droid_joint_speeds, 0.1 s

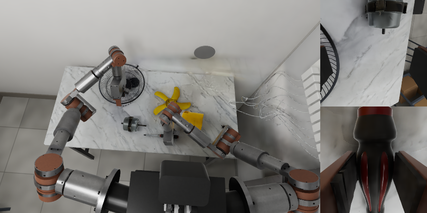R joints -54 111 51 -68 4 115 146, 307 1 26, 0 -17 -99, -100 1 0, 31. L joints -142 -74 132 -79 -70 123 30, 454 292 174, -43 -1 -90, -90 4 43, 71. Camera -24 54 1246, 39 2 -92, 6 -100 1

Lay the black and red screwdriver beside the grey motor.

[0.00, 0.00, 0.00, 0.00, 0.00, 0.00, 0.00, 0.25, 0.00, 0.00, 0.00, 0.00, 0.00, 0.00, 0.00, 0.00]
